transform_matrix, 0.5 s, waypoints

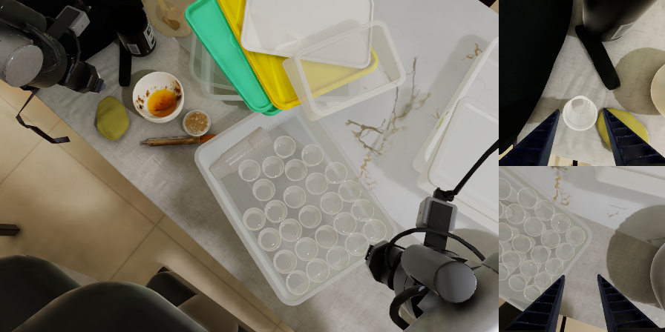R 317 -204 150, 25 7 -97, 26 -96 0, 46. L 300 461 40, 32 6 -95, 17 -99 0, 60. Camera 186 -15 821, 19 13 -97, 57 -82 0
right matrix: 0.932 0.263 0.251 0.317 0.253 -0.965 0.071 -0.204 0.261 -0.003 -0.965 0.150; gripper: 0.046
left matrix: 0.933 0.171 0.317 0.300 0.161 -0.985 0.058 0.461 0.322 -0.003 -0.947 0.040; gripper: 0.060

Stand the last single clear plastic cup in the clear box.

right gripper: 0.047
left matrix: 0.933 0.171 0.316 0.299 0.161 -0.985 0.056 0.461 0.321 -0.002 -0.947 0.042; gripper: 0.038
